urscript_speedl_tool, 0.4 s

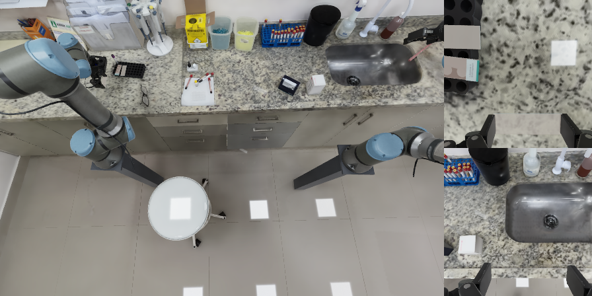R 754 640 658, -1 88 47, 100 1 0, 87. L -703 1001 756, -1 100 3, 3 3 -100, 75. Camera 1039, -1 95 32, 100 1 0

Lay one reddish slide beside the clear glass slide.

speedl(in_tool([0.000, 0.000, 0.000, 0.00, 0.00, 0.00]), a=5) # right
rq_move(0) # right
speedl(in_tool([-0.167, 0.091, 0.012, -0.05, 0.01, -0.08]), a=5) # left
rq_move(42) # left
